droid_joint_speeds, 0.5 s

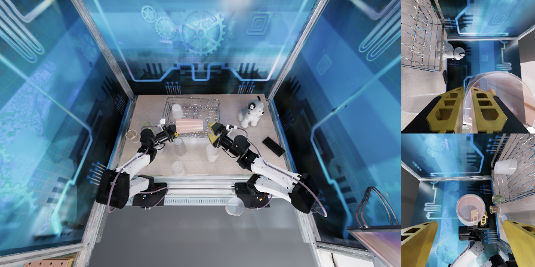R joints 45 55 28 27 -3 90, 246 -48 278, 67 74 0, 0 0 -100, 92. L joints -13 65 22 44 46 -92, 285 115 240, 52 -86 1, 0 1 100, 8. Camera -170 -1 953, 51 0 -86, 0 -100 0

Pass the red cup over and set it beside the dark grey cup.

[0.10, 0.45, 0.33, 0.00, 0.06, 0.17, 0.00, 0.00, 0.00, 0.00, 0.00, 0.01, -0.01, 1.00]
